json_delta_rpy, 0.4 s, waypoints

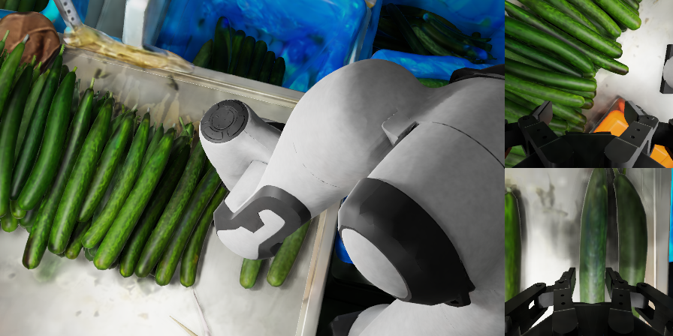R 278 -131 359, -11 -18 -98, -54 -82 21, 37. L 331 285 632, -1 1 -100, -100 -1 1, 85. Camera -29 -37 1440, 33 -7 -94, -21 -98 0

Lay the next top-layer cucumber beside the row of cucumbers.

{"right": {"position": {"x": 3.1, "y": -4.1, "z": 28.4}, "rotation": {"roll": 0.3, "pitch": 0.1, "yaw": 0.0}, "grip": 0.54}}
